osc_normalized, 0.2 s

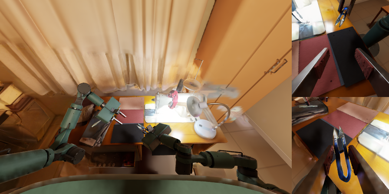R 434 1 75, 55 54 -64, 69 -72 -1, 26. L 498 158 98, -23 -67 -70, -95 32 1, 44. Base. Camera 161 -2 670, 69 1 -73, 1 -100 0

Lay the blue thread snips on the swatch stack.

[-0.035, 0.070, 0.015, 0.001, 0.009, -0.005, 1.00, 0.003, -0.221, 0.023, -0.002, 0.003, -0.329, -0.04, 0.000, 0.001, 0.002]
